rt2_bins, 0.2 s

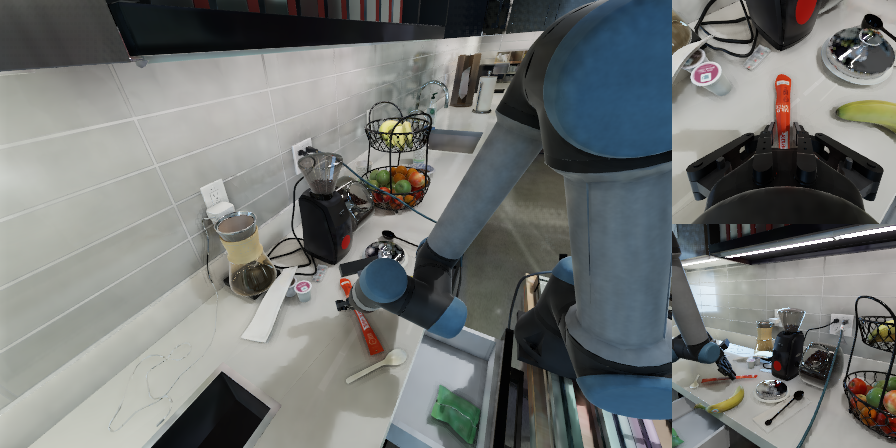R 444 90 27, 38 -39 -84, -72 -69 -1, 28. Camera 228 529 607, 43 -72 -55, -88 -47 -7

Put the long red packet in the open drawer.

0 118 129 151 128 126 120 226
